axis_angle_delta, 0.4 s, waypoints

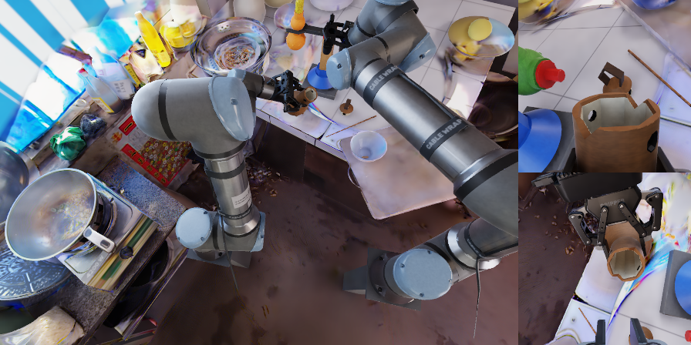R 536 -27 313, 12 27 -95, 99 2 13, 23. L 584 67 141, 35 -72 -60, -92 -15 -36, 58. Camera -108 3 973, 38 19 -91, 21 -97 -11

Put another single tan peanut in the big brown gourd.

right position: -3.9 -9.3 -14.6; rotation: -0.82 0.43 0.39 12.0; gripper: 2.2
left position: 0.0 0.0 0.0; gripper: 1.8
